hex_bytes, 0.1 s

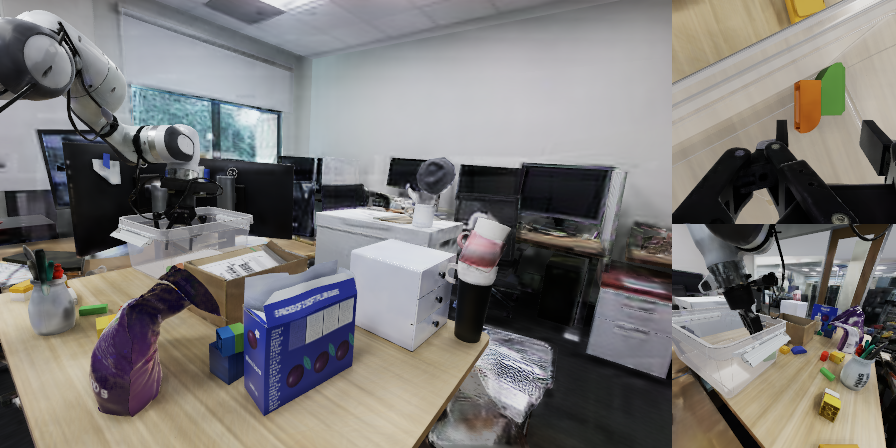R -424 278 874, 6 94 -34, -87 -12 -49, 56. Camera 359, 1 21 98, 100 -6 0

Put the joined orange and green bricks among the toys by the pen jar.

7FF7FF8237FB80580C5BC
